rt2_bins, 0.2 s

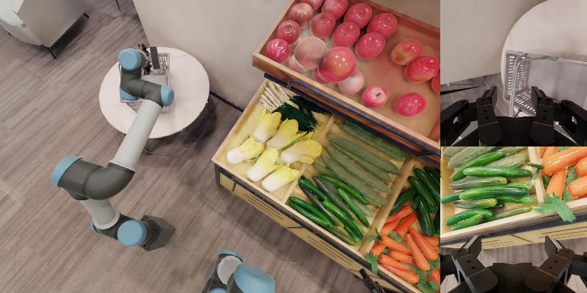R 415 -640 384, 56 36 -74, -5 -88 -47, 85. L 701 647 469, 54 44 -72, -55 -47 -69, 47. Camera 243 -92 1298, 30 20 -93, 56 -83 0

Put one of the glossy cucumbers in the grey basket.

0 128 128 128 128 128 128 0 154 64 126 116 128 110 114
